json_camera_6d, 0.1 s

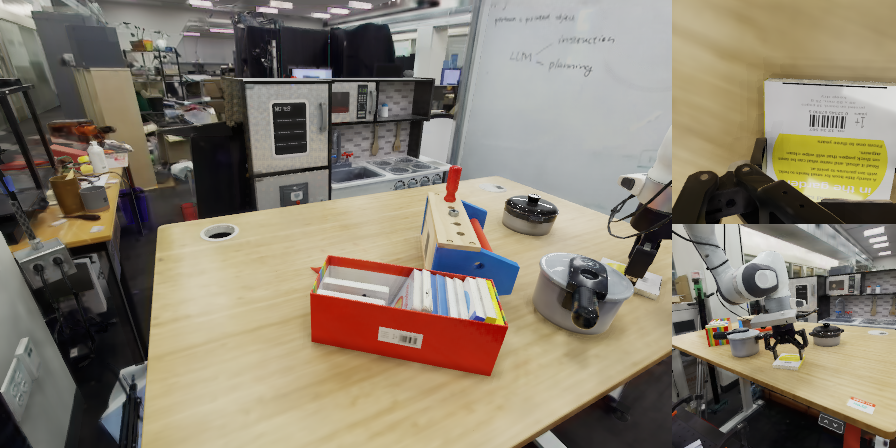R 607 109 669, 6 86 51, -71 40 -58, 89. Camera 392, 2 -89 -45
{"arm": {"position": [0.607, 0.109, 0.669], "rotation": [0.701, 0.328, -0.633, -0.710, 0.400, -0.579], "gripper": 0.089}}

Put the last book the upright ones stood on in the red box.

{"arm": {"position": [0.610, 0.114, 0.676], "rotation": [0.705, 0.331, -0.627, -0.708, 0.388, -0.591], "gripper": 0.089}}
